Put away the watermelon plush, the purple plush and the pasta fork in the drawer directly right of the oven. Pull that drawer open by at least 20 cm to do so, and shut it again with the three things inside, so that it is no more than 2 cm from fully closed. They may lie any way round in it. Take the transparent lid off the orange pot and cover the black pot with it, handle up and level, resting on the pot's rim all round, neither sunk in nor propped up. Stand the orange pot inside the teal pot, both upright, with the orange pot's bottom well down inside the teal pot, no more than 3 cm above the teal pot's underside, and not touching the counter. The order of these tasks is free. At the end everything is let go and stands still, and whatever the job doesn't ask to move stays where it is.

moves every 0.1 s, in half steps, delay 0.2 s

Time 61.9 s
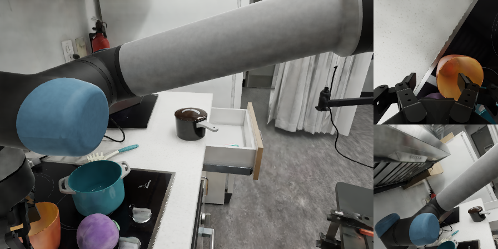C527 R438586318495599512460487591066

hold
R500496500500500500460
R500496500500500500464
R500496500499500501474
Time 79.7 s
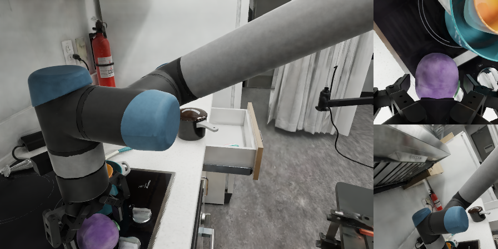C527 R460597328500600499564500577085

hold
hold
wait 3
R500498500501500501460
R501498499501500501460
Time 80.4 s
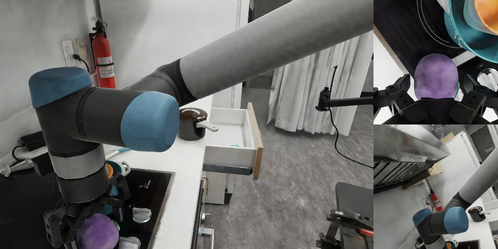C527 R460598328500600499564500577085

R501498499501500501460
hold
R501498499500500500460
R501500499501500499460
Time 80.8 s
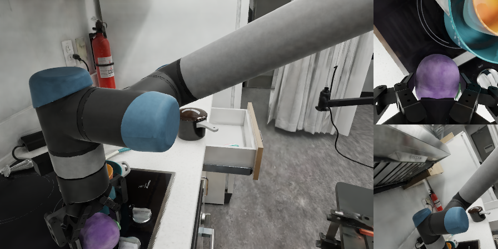C527 R460597329500600500564500577058

R501500499501500499460
R501500499500500500460
hold
hold
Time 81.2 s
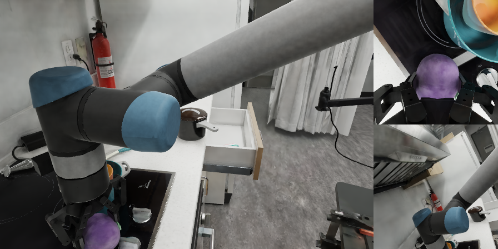C527 R461597329500600500564500577058

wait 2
R506458503
R511416505
R535384519496498499490
R555364529493498502490
R575358543490498502490
